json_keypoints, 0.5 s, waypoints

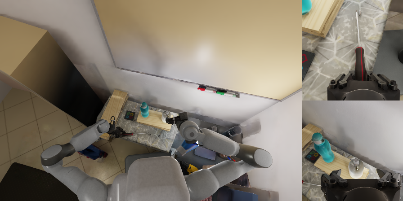R 417 -204 358, 56 10 -82, 17 -99 0, 89. L 401 182 36, -3 -45 -89, -100 6 1, 25. Camera 79 -35 1342, 43 -3 -90, -10 -100 -2
{"right": {"points": [349.8, -216.2, 456.5, 407.6, -150.3, 357.9, 426.1, -258.2, 357.4]}, "left": {"points": [405.4, 236.2, 142.6, 378.8, 183.4, 35.8, 424.1, 180.6, 35.5]}}

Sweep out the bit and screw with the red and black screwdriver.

{"left": {"points": [430.8, 306.4, 161.1, 419.4, 251.0, 54.7, 439.4, 250.3, 54.8]}}
